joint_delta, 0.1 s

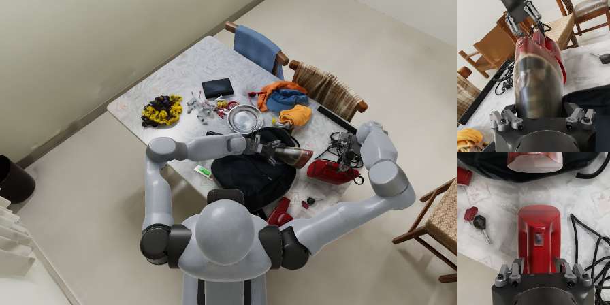R joints -97 -38 27 75 52 1 -67, 426 -544 123, -1 9 -100, 96 -29 -3, 52. L joints 155 80 -100 -75 -48 -5 17, 494 -302 116, 5 -88 -47, -84 22 -50, 83. Camera -169 1 1318, 49 -1 -87, 0 -100 1

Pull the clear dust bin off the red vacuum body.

R496498501497506503496523 L497486498494499494503459
